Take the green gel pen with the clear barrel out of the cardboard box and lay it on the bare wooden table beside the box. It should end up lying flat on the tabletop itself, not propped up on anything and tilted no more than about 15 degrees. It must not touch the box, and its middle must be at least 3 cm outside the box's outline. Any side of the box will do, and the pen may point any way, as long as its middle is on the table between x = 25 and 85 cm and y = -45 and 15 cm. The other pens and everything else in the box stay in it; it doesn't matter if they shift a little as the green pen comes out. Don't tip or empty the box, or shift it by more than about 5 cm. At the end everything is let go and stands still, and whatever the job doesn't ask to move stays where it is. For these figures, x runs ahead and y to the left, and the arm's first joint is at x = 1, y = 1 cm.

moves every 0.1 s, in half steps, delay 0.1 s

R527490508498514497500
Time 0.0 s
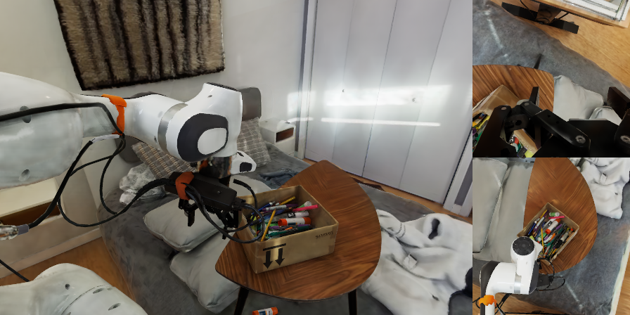C527 R480613368484599494407487535083e420530276

R553480518494530494500
R581472528493540493485
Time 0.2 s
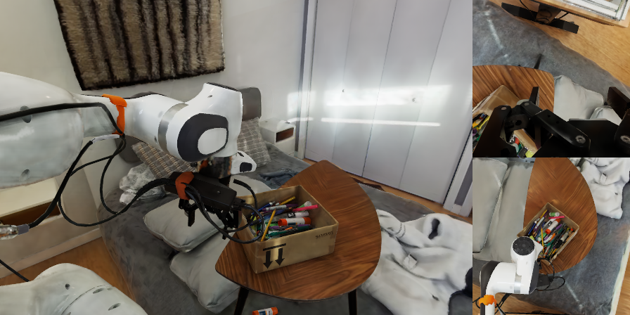C527 R480613369484599494408488538083e420529277

R599468533490544492485
R590474532490536492487
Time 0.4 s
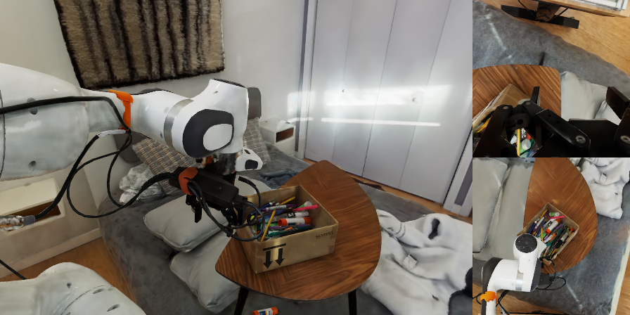C527 R486610370485599495413490549071e421527281

R593480532490538492484
R597482534489540491487
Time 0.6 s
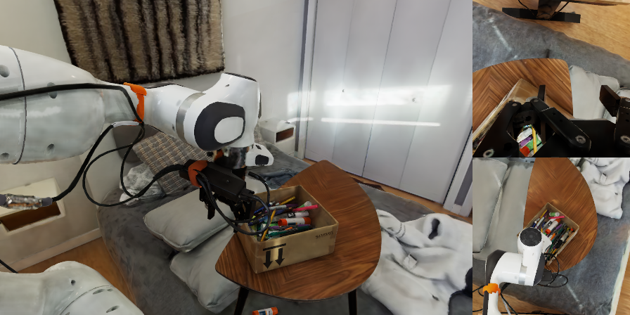C527 R491609372486599495417491555067e423525285

R584484529490534492488
R589486530489536491483
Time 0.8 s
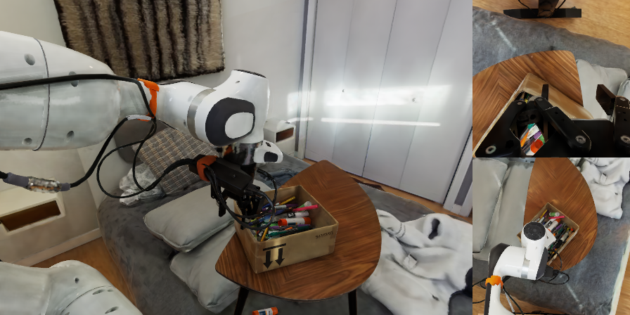C527 R496608374486599494422493562057e425523289

R594488534489538491488
R585490530489534491490
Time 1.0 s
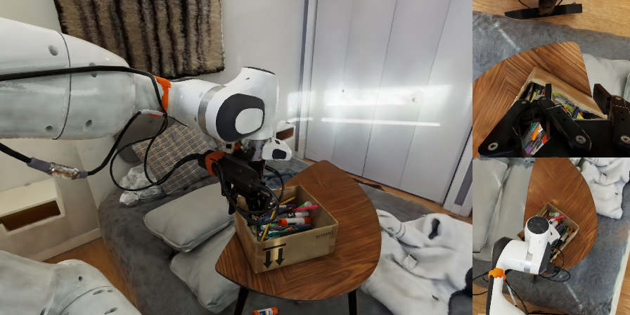C527 R502607376487599494428495569048e428522294

R590492532489536491487
R597496534489538491487
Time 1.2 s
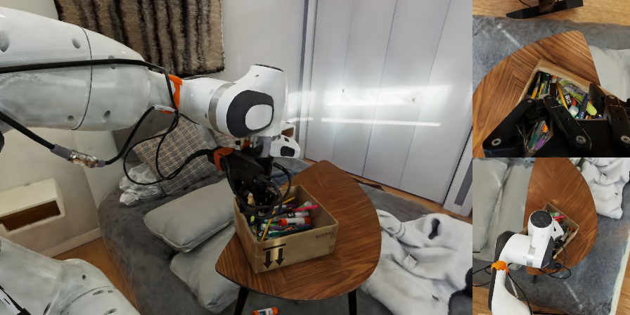C527 R507607377488599493434498575041e431520298

R585496530490534492490
R590498532490534492492
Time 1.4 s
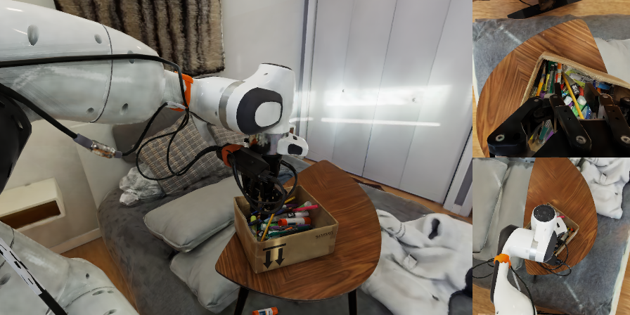C527 R514607380489599492442501582030e435519303

R596500533489538491492
R585500530490534492494
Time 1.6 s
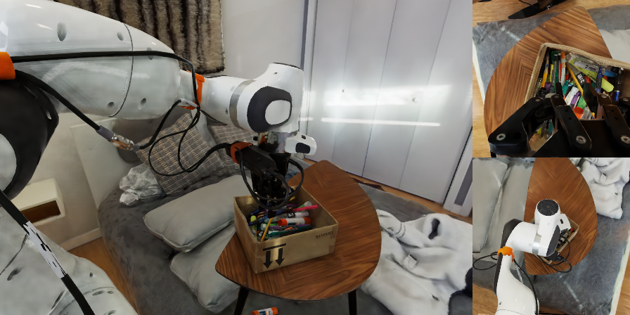C527 R518607381490599491447502585025e438519307

R587502531490534492500
R587504531490534492500
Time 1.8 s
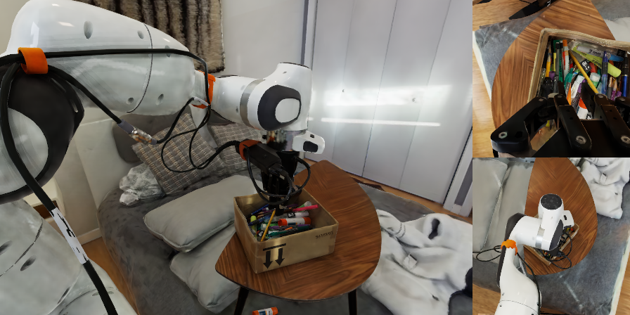C527 R524608383490599490455504589022e441519311

R584502529492532491500
R566500524493524493500
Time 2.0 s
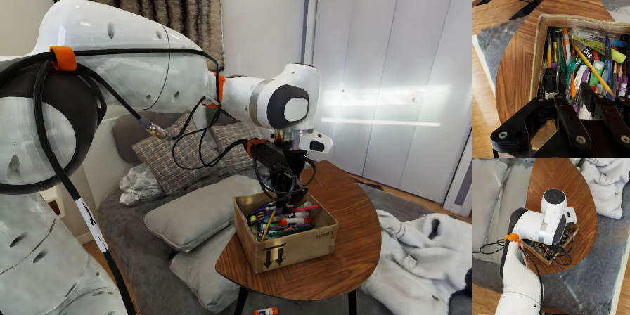C527 R529608385491599489462506592022e445519314

R556500520494516494500
R550498518495510496500
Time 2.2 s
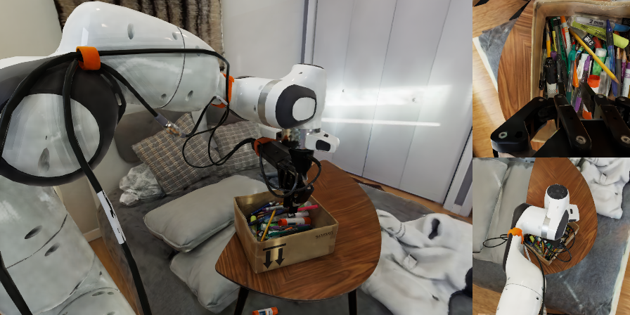C527 R533609386491599489468508594022e448519318

R546498515497508495500
R542498513498506497500
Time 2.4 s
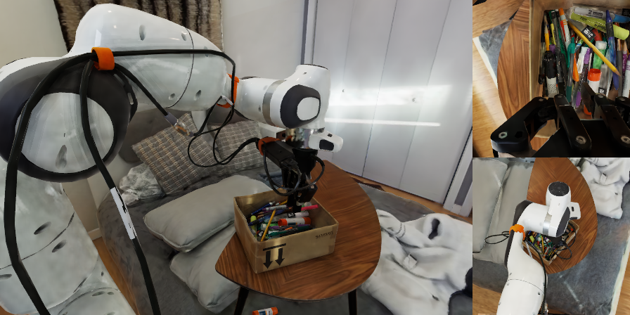C527 R536609388491599488469509595022e450520320

R537498509496506498500
R534498509496504498500
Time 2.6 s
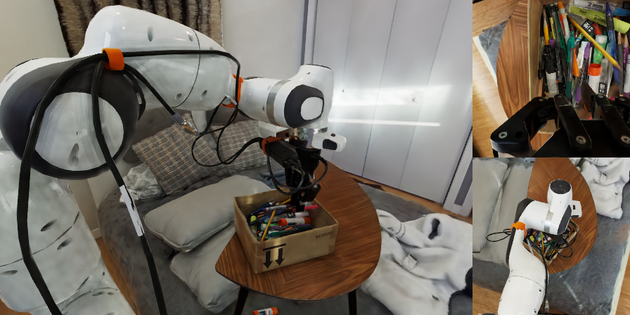C527 R538610388491599488470509595022e452520321

R533496507496504498500
R532496508498504497500
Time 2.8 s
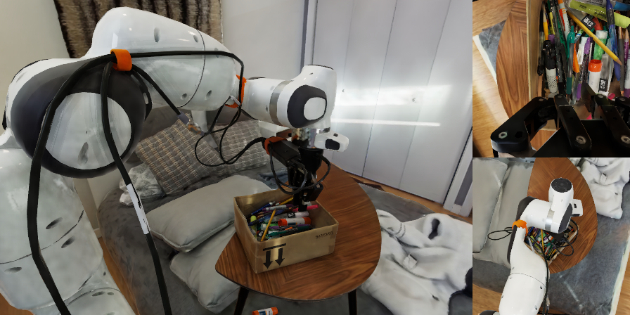C527 R540610389491599488471509595022e453521322

R529496505498504497500
R524494503
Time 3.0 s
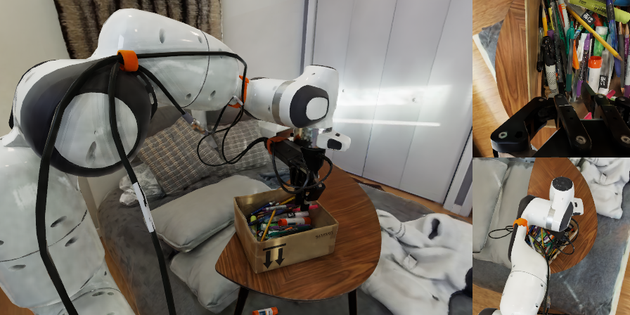C527 R541610390492599488471509595022e454521323

R520494501
R514494500
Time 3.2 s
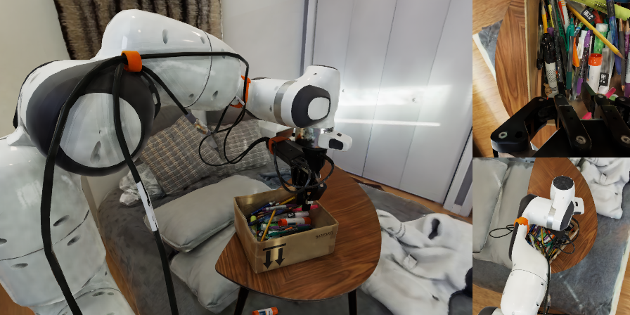C527 R542610390492599488471509595022e455521324

R513494498
R511494498
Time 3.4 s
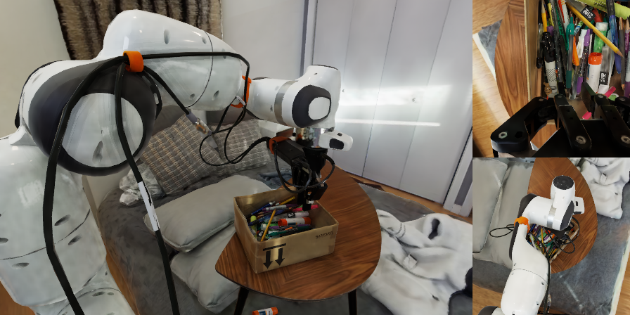C527 R543610390492599488472509595022e455521324

R511496498
R506496498
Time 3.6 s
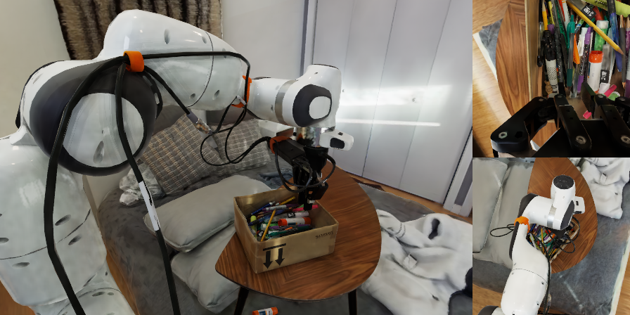C527 R543610390492599488472510596022e455521324

hold
hold
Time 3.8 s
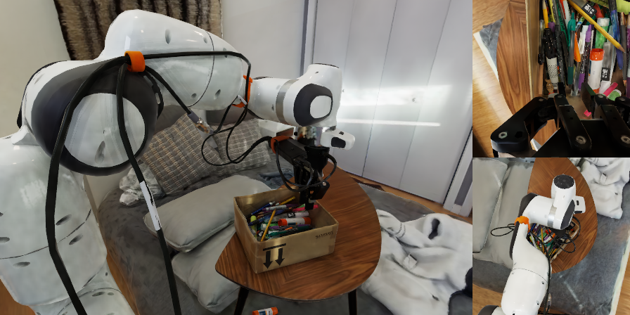C527 R544610390493599488473510596022e456521324

hold
R496500498
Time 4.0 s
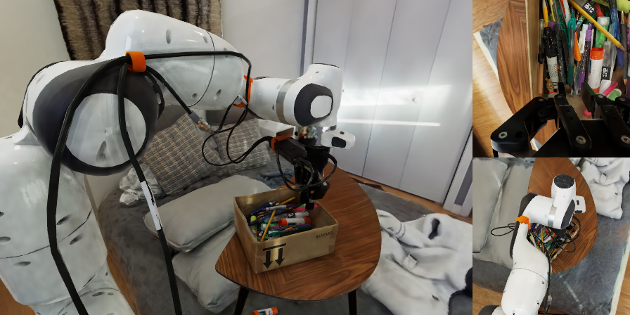C527 R544610390493599487473510596022e456521324

R496500498
R496500498
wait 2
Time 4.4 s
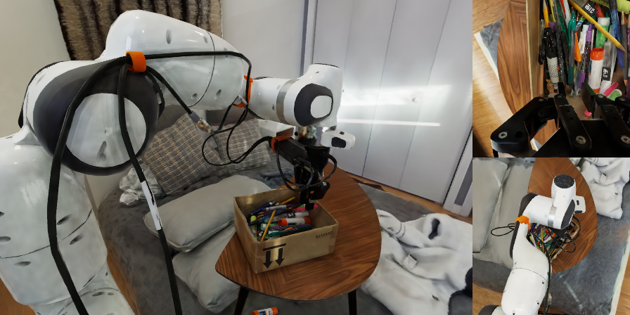C527 R544610390493599487473510596022e456521324

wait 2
R504528507
R508554512
R512564514500498500500
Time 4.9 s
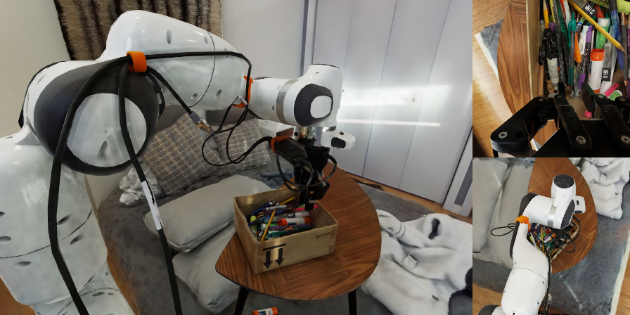C527 R544610390492599487473511596022e456521325

R510574512
R508570509
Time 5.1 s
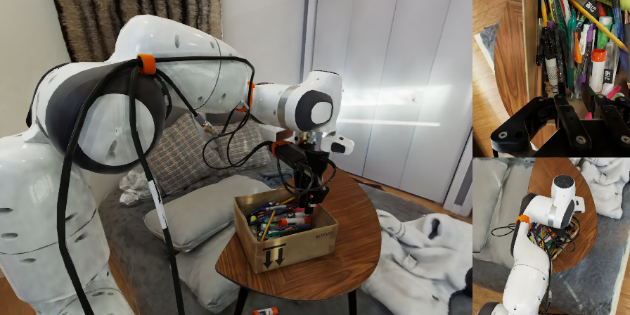C527 R545615391491599486472511595022e458522326

R506562506
R504550502
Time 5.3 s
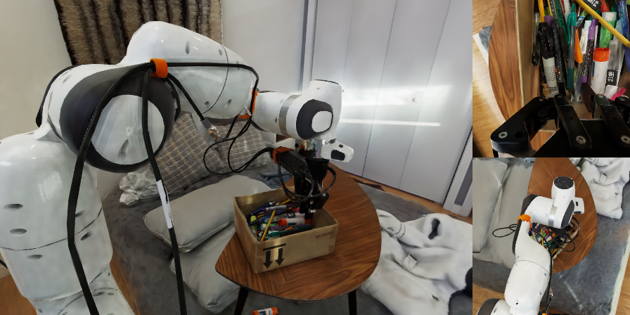C527 R545620391491598485472512595022e459523328

R504542502
R501532502505498497500
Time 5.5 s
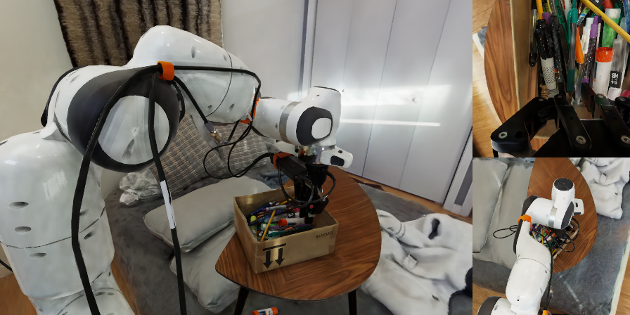C527 R545623391491598485472512595022e460523329

R501528502505498497500
R500526500
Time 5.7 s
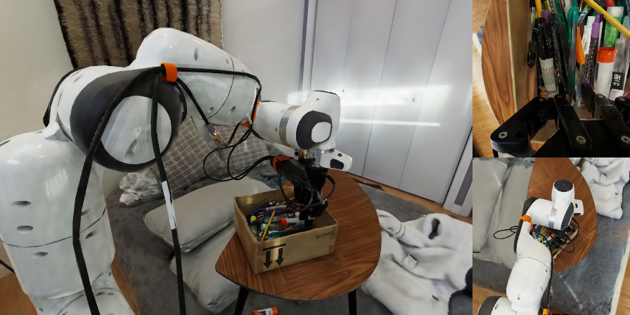C527 R545625391491598485472512595022e461523329

R500526500
R502528499
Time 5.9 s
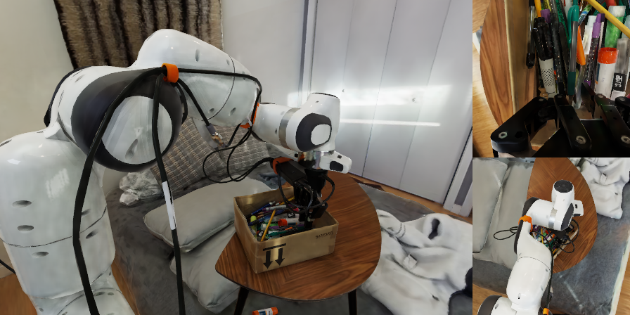C527 R545626391491598485472512595022e461523329

R502526499
R502522499
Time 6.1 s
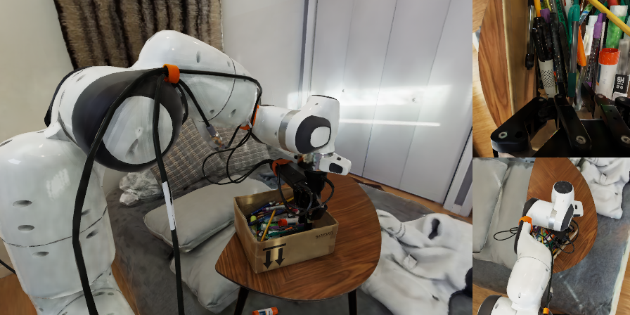C527 R545627391491598485472512595022e461523329

R503516501
R503510501
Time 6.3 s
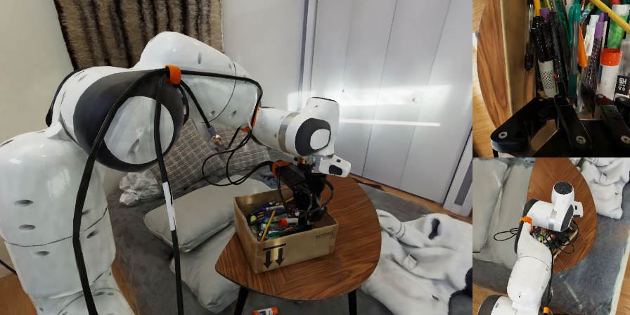C527 R545629391491598485472512595022e461524330

R503508501
R503508501
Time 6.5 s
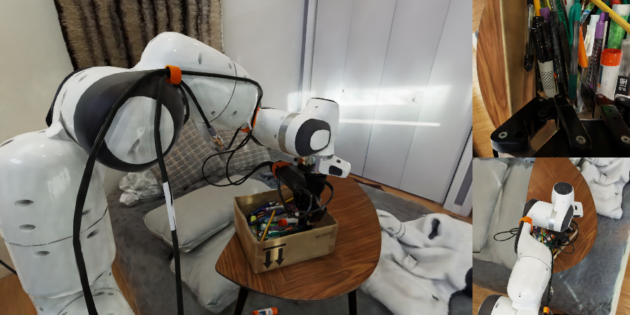C527 R545629391491598485472512595022e461524330

R503508501
R500506500
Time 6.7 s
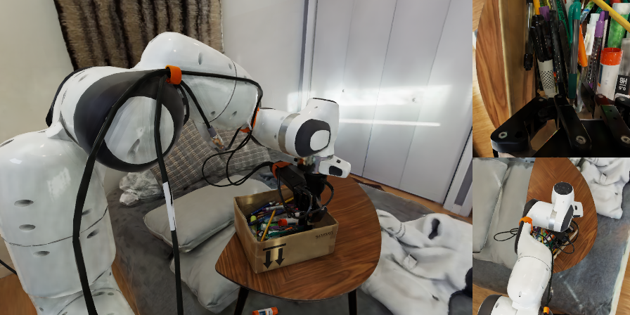C527 R545629391492599486472511595022e461524330

R499504498
hold
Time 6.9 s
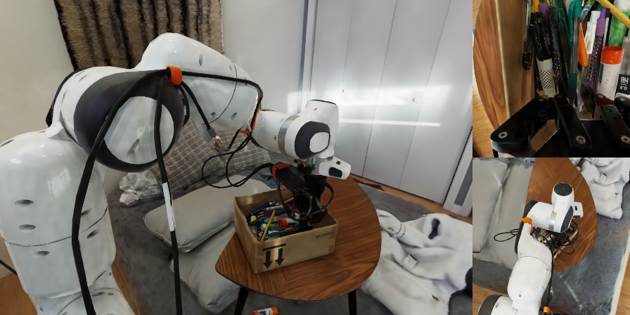C527 R546630391492599486472511595022e461524329

R496496498
R496496498
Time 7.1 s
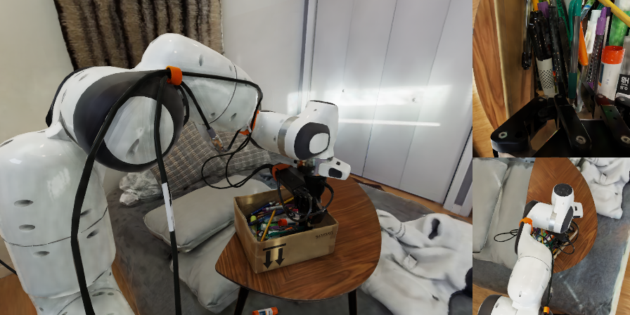C527 R546630391493599487472511595022e461524329

R496496498
hold
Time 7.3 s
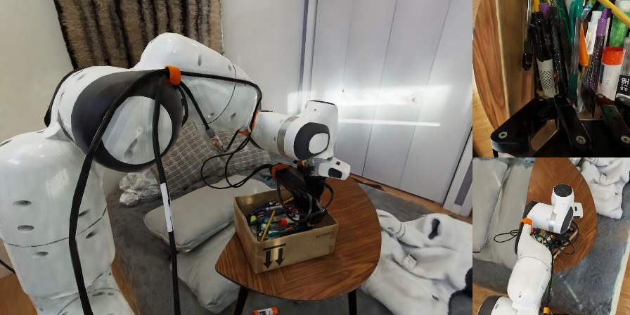C527 R545630391493599487471511595022e461523329

hold
hold
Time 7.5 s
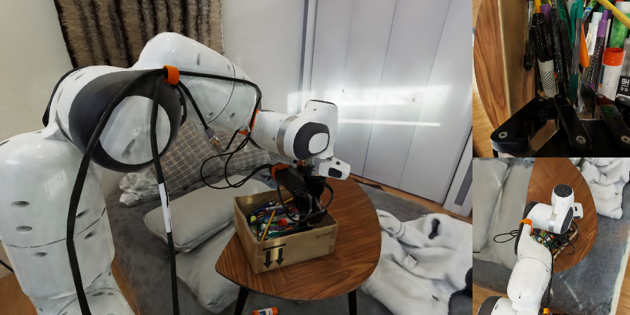C527 R545630391493599487471511595022e460523329

hold
hold
R499502503500500500479
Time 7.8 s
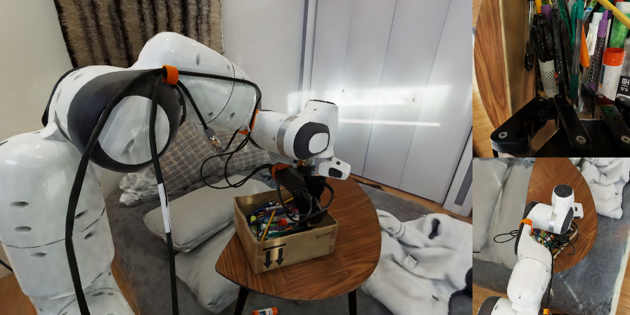C527 R545630391493599487471510595022e460523329

R499502503500500500479
R499502503500500500481
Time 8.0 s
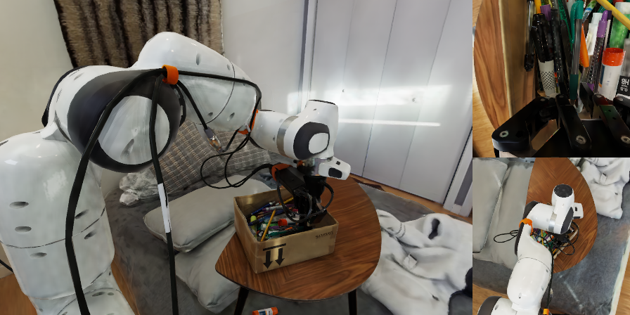C527 R545630391493599487471510595015e460523329

R499502503500500500490
R499502503500500500491
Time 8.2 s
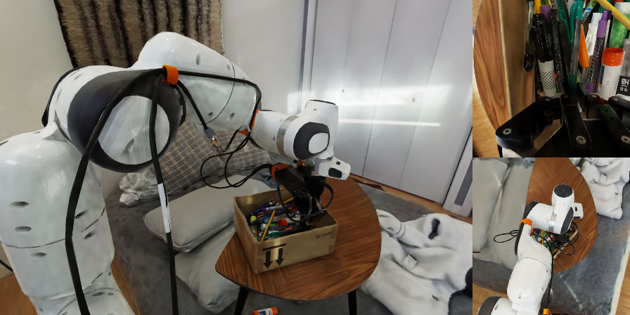C527 R545630391493599487471510595010e460523329

R499502503500500500491
hold
R501500502
R501492502
R504484502
R503460505
R505436508
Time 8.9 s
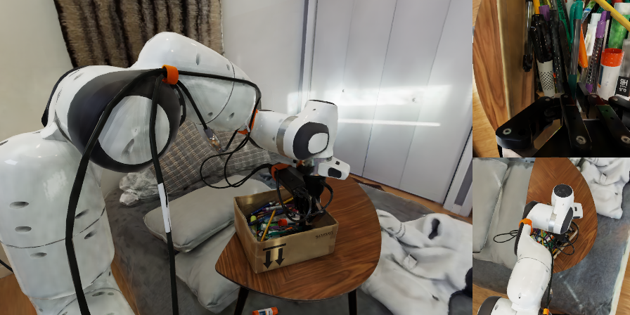C527 R545629391493599487471510595010e460523329

R507414510
R504404509
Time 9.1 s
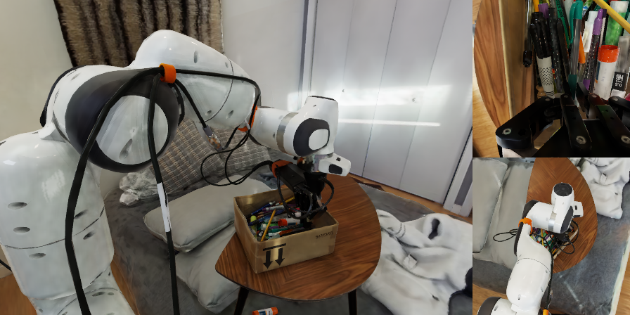C527 R546626392494599488471510595010e460523328

R503402508
R503404508
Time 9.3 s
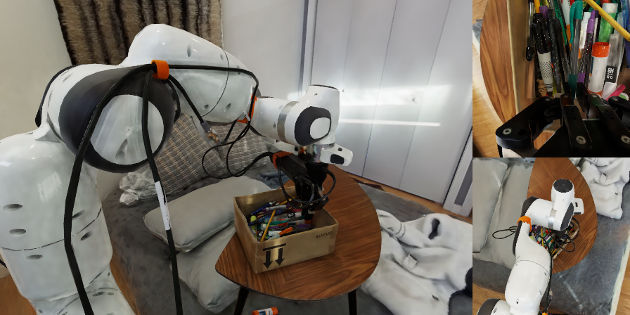C527 R546620393494599489471509595010e459523327

R501432504
R500458500495500503491
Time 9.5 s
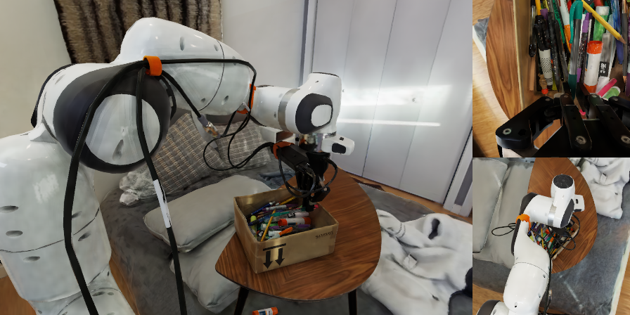C527 R547613394494599489471509595010e458522327

R499480498495500503491
R498492497495500503491
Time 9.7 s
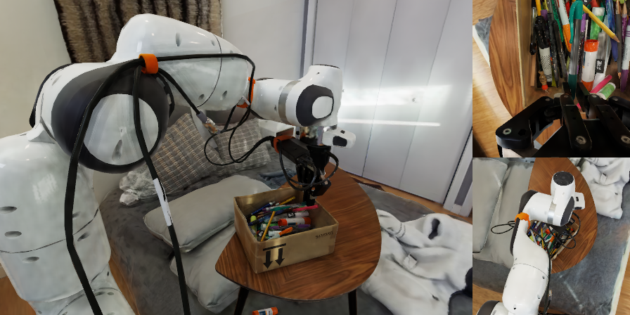C527 R547610394495599489471509595010e458522327

R499492496495500503491
R499492496495500503491
